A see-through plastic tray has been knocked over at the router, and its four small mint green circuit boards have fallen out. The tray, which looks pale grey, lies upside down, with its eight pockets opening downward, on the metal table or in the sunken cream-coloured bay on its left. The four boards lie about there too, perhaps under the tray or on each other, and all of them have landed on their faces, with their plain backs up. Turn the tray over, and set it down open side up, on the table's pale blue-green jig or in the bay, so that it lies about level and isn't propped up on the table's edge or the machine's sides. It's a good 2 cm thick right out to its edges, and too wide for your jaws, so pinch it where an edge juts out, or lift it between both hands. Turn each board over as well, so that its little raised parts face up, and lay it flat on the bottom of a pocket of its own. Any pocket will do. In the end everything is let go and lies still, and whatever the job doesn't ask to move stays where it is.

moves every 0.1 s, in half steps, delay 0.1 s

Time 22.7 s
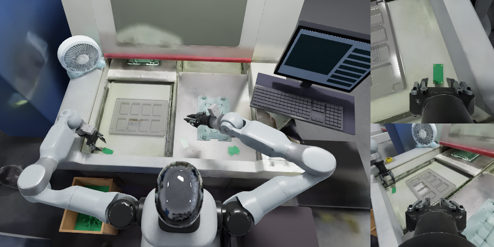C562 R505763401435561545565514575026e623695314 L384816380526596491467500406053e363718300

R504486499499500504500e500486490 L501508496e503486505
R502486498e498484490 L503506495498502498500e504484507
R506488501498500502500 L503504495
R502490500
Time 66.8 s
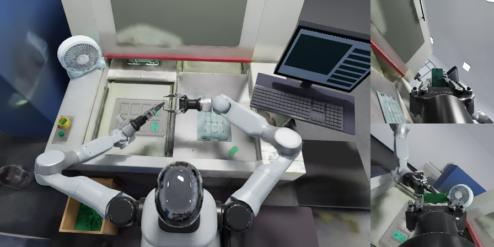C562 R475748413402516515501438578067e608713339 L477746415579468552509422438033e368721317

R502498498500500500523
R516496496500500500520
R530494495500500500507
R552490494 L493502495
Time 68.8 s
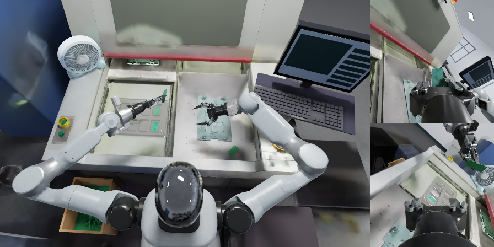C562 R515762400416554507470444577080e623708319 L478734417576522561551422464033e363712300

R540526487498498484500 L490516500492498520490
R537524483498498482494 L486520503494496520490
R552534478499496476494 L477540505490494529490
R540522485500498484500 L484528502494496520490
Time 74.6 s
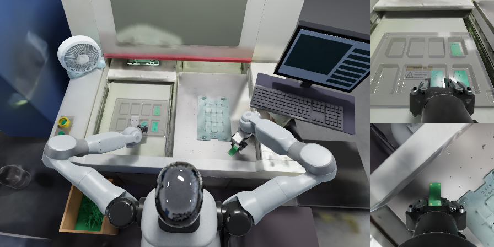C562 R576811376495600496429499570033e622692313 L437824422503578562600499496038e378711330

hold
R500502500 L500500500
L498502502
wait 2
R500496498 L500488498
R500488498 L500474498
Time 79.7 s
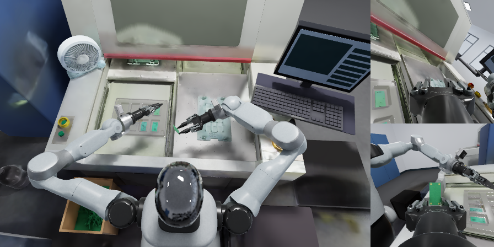C562 R494764381410531470474517595033e604697338 L469769429575520562558435451038e367716312

R466478539483514522490 L504468491515512484500
R467482544479516525490 L497472486514512482500
R472482547479514525490 L492470483517512484500
R475482551479514525490 L488472476517512484506
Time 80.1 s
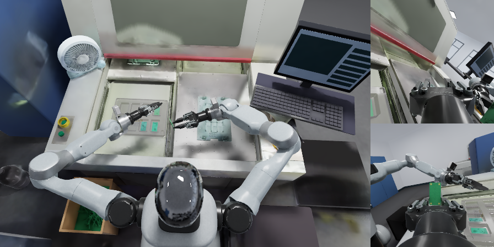C562 R486759389403510477480527594033e602706343 L470762425583503556544434439038e367718312

R475482551479514523490 L484472473517512486506
R475482551477516524490 L483474471517514486508
R475480551477516526490e491562514 L483472471519514485505
R475484551479514525490e489564513 L481474472519512485507
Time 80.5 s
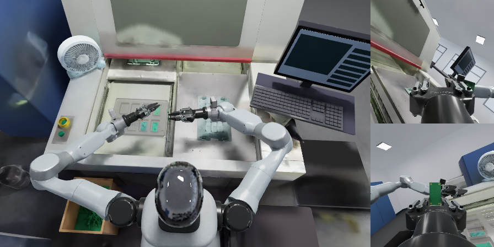C562 R481755398401491486484538591033e600715346 L468756419587489548531438428045e367720312

R475482553479514525490 L485474469519512485505
R475480553479516525490 L485474471517514486507
R477482552477516526490 L485474471517514486505
R486492530487508515490 L511478493510506491500
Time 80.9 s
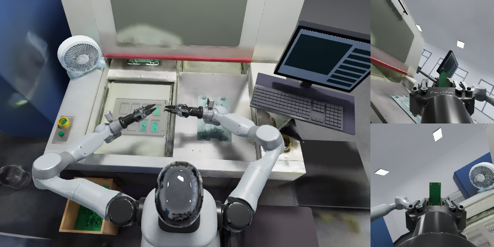C562 R476751408404472500485549586033e597726349 L465750412589473536517445418052e367722314

R496500509 L534486513
R503498505 L544484514
L535486510
L527488508
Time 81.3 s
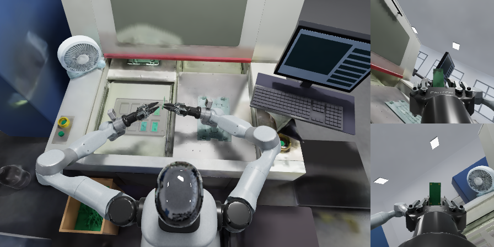C562 R475750411405468503485551584033e595729349 L471747414589470535515447416054e369723318

L522490507
L518490506
L515492505
L513492505
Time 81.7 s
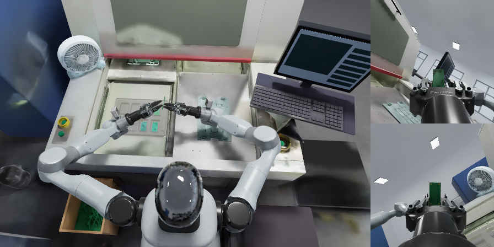C562 R475750411405468503485551585033e595729349 L475746415589470535515447416054e370722320

L513494503
L511494504
L507496503
L506494501502500500493
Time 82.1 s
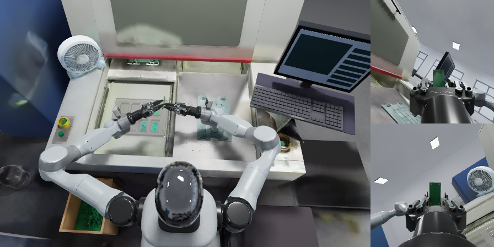C562 R475750411405468503485551585033e595729349 L477745416589470534515447416054e371722321

L507494503502500500493
L507496503500502500460
L505496503500500500460
L500496502502500502461
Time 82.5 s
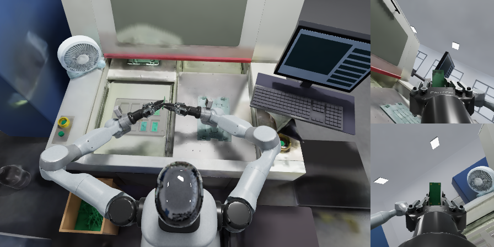C562 R475750411405468503485551585033e595729349 L478744416589470534514447416036e371722322

L499498504500500502467
L498500502500500500467
L498500502500498500467
hold
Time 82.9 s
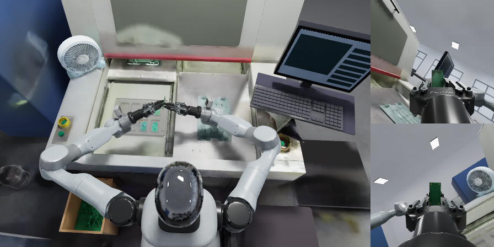C562 R475750411405468503485551585033e595729349 L478744416589470534514447416033e371722322

hold
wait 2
R500500498500500500523
R502500498500500500523
R514506497500500500520
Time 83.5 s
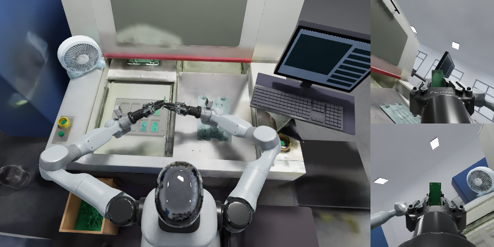C562 R475750411405468503485551585042e596729349 L478744416589470534515447416033e371722322

R531510503500502500507
R552520504 L495502495
R566524503 L486504491
R569526507 L482506492
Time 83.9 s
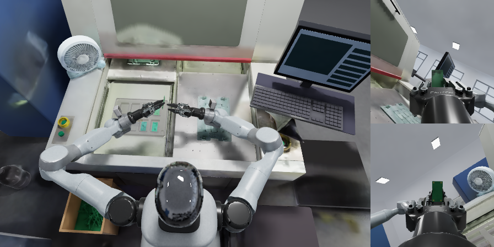C562 R482752409405467502484551585055e598730347 L477744416589470535515448416033e371722321

R541516507 L479530509494494512490
R512506508 L475550524487486524490
R501500504 L472554529484482528490
L475552526486482528490
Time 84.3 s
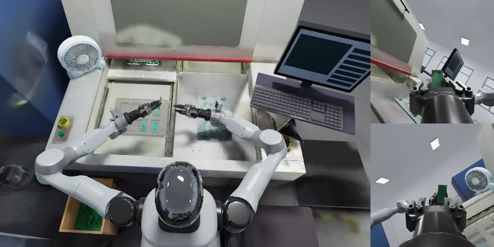C562 R488755410405468503485551585055e601730345 L471751420589482543527445421033e369721317

R501500504 L477554526486484528490
R501500504 L475554526484484528490
L475554526484482528490
L477552526486482528490
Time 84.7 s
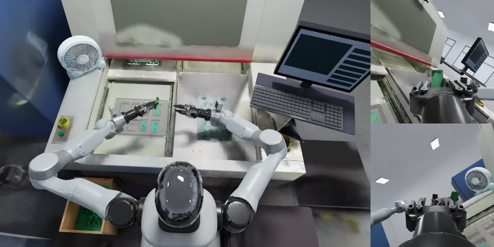C562 R488755410405468503485551585055e601730345 L464764428582509557552446434033e367717312

L479554523485484526490
L477554526484484528490
L477556526484482528490
L480550527486484528490
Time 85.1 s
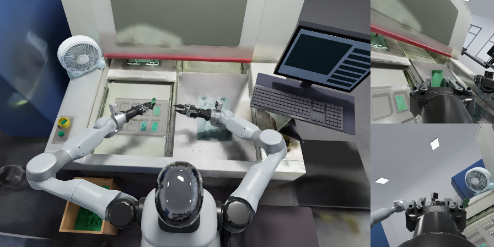C562 R489755410405468503486551585055e601730345 L458774434571528565569450447033e367715311

L479556523484484528490
L478552528484482528490
L480552527484484528490
L480552527486484528490
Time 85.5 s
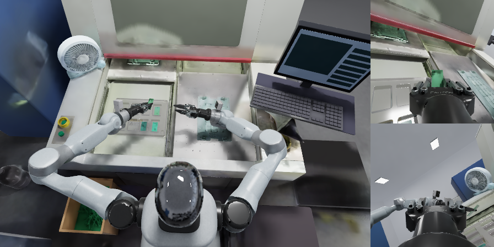C562 R489755410405468503486551585055e601730345 L453785440553549569584461462033e369712316

L472554531486482528490
L472556529484482528490
L472554531484484528490
L472558529484482528490
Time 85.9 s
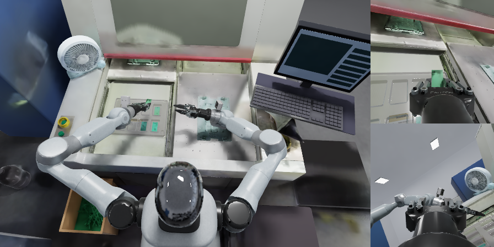C562 R489755410405468503486551585055e601730345 L446797447530567568595478479033e377708328

L472556529486482528490e546500559
L477548524487486524490
Re503508497 L482534521489490517490
Re503508497 L489528515494494512490
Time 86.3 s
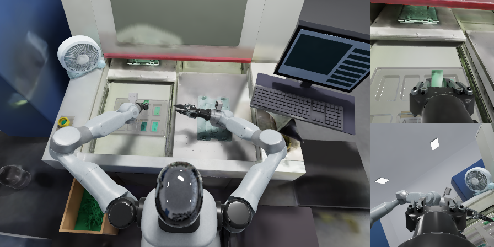C562 R488755410405468503486551585055e601731345 L441805451512575564599492491033e384707337

L494530508497496507490
L495530503497496505490
L495524503497498505490
L497518503
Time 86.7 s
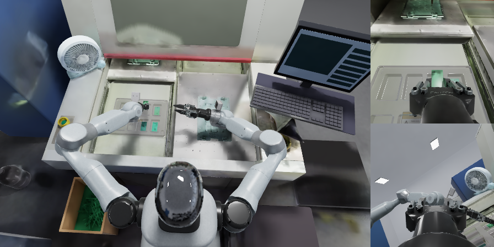C562 R488755410405468503486551585055e602731345 L440811454506577563600497494033e388708342

L496518501498498502490
L498516500
L500514500497500503490
L498514500
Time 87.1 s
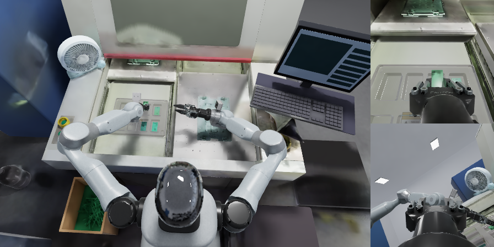C562 R489755410405468503486551585055e602731345 L439813454505578563600498495033e390709343

L498514500498498502490
L498514498
L500508498
L500504498
